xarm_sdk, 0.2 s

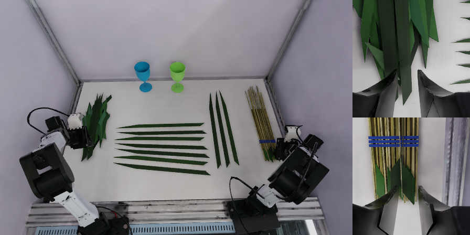R 214 -507 38, 65 -8 -75, -12 -99 -1, 27. L 389 387 45, 49 -30 -82, -14 -95 27, 27. Camera -132 26 985, 54 -7 -84, -14 -99 -1
right.set_servo_cartesian([214.3, -507.4, 38.3, -179.5, -41.1, -7.4])
right.set_gripper_position(259)
left.set_servo_cartesian([388.8, 386.8, 44.8, 161.8, -30.8, 1.4])
left.set_gripper_position(254)

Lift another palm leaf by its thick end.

right.set_servo_cartesian([215.2, -497.1, 49.5, -177.7, -34.4, -8.6])
right.set_gripper_position(336)
left.set_servo_cartesian([381.6, 383.9, 58.0, 161.6, -29.5, 2.4])
left.set_gripper_position(336)
